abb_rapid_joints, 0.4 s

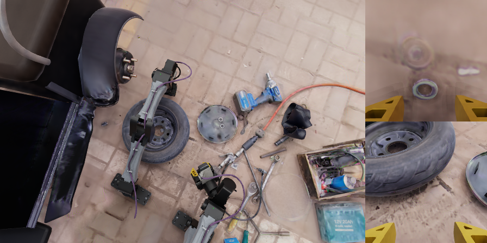R joints -2 60 30 -19 -51 -40, 252 -58 152, 45 75 -48, 85 -52 -2, 42. L joints 10 154 147 -77 -1 -7, 520 274 30, 8 3 -100, 31 -95 0, 36. Camera 197 -24 1295, 17 12 -98, 50 -86 -1
T_ROB_R: MoveAbsJ [-2.2,59.6,29.8,-18.9,-50.5,-40.2], vmax, fine, tool0;
T_ROB_R: g_MoveTo 42.2;
T_ROB_L: MoveAbsJ [10.5,154.4,146.6,-77.1,-0.9,-7.2], vmax, fine, tool0;
T_ROB_L: g_MoveTo 36.5;

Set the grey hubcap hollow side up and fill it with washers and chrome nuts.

T_ROB_R: g_MoveTo 42.7;
T_ROB_L: MoveAbsJ [10.9,155.2,144.4,-74.2,-0.8,-7.3], vmax, fine, tool0;
T_ROB_L: g_MoveTo 37.7;
